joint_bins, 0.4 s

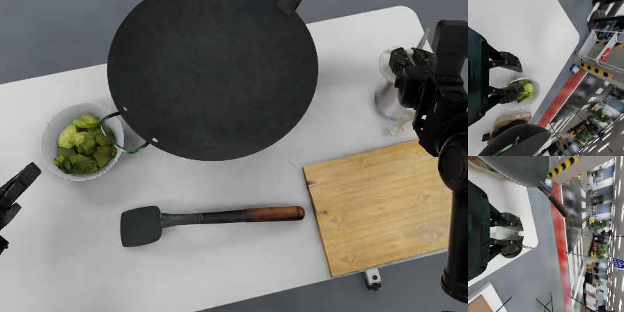R joints -27 -25 -13 -101 -35 71 -20, 628 -460 213, 79 -25 -57, -29 -96 2, 16. L joints -18 22 11 -94 73 62 29, 586 289 104, 72 -22 -66, 21 -84 51, 35. Camera 221 -42 998, 33 -7 -94, -21 -98 0

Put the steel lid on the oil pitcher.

132 113 127 146 130 109 148 0 128 128 128 128 128 128 128 94
